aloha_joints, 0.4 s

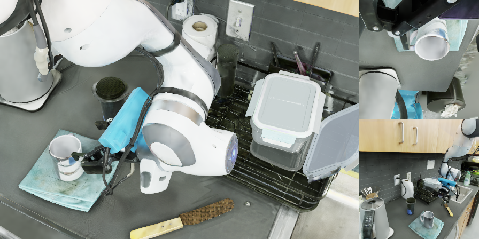R joints 5 33 -35 -130 66 87 12, 405 5 170, 0 93 -36, -100 0 0, 89. Camera -51 -419 918, 60 27 -76, 41 -91 0
[0.087, 0.578, -0.612, -2.270, 1.155, 1.514, 0.209, 1.00]

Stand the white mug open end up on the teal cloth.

[0.089, 0.560, -0.613, -2.281, 1.154, 1.517, 0.220, 0.99]
